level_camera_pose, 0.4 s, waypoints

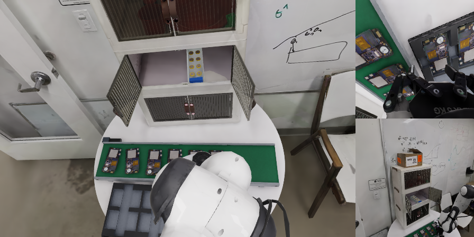R -103 1095 325, -19 98 4, -44 -5 -89, 80. Camera 1166, -13 84 53, 99 15 0
R474774331481598504456495411080

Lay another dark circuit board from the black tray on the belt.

R472780321475597502491500400083
